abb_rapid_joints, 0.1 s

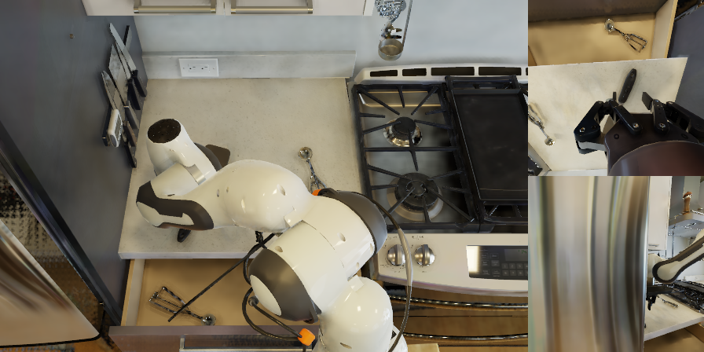R joints 34 6 3 -125 -4 133 45, 446 332 96, 4 -1 -100, 10 99 0, 61. Camera -224 158 1245, 56 -2 -83, -4 -100 0
MoveAbsJ [34.5,6.1,2.9,-124.7,-3.6,133.4,45.1], vmax, fine, tool0;
g_MoveTo 60.8;

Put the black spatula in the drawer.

MoveAbsJ [33.0,11.5,0.9,-116.0,-1.3,128.8,53.4], vmax, fine, tool0;
